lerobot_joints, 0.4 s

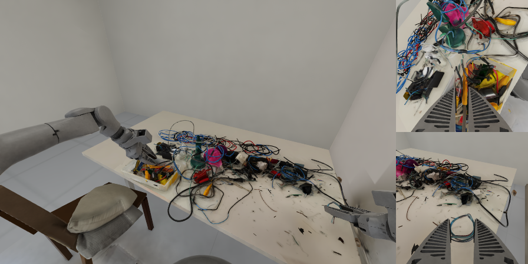R joints -116 -27 48 -128 33 -48 27, 258 -489 77, 77 8 -64, 8 -100 -2, 54. L joints 10 61 66 -86 -11 16 -56, 511 245 100, 35 -38 -86, -93 -10 -34, 25. Base. Camera -118 24 617, 87 0 -49, 0 -100 0
{"right_j1.pos": -116.1, "right_j2.pos": -27.3, "right_j3.pos": 47.5, "right_j4.pos": -128.3, "right_j5.pos": 33.1, "right_j6.pos": -47.7, "right_j7.pos": 27.2, "right_grip.pos": 45, "left_j1.pos": 10.4, "left_j2.pos": 60.8, "left_j3.pos": 66.1, "left_j4.pos": -85.6, "left_j5.pos": -11.3, "left_j6.pos": 16.4, "left_j7.pos": -56.3, "left_grip.pos": 21, "forward.pos": 0.0, "left.pos": 0.0, "turn_left.pos": 0.0}

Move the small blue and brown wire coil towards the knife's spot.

{"right_j1.pos": -126.1, "right_j2.pos": -28.8, "right_j3.pos": 45.7, "right_j4.pos": -128.3, "right_j5.pos": 28.4, "right_j6.pos": -33.3, "right_j7.pos": 38.7, "right_grip.pos": 40, "left_j1.pos": 15.5, "left_j2.pos": 66.1, "left_j3.pos": 60.2, "left_j4.pos": -99.2, "left_j5.pos": -23.3, "left_j6.pos": 30.6, "left_j7.pos": -45.5, "left_grip.pos": 22, "forward.pos": -0.1, "left.pos": 0.0, "turn_left.pos": 0.0}
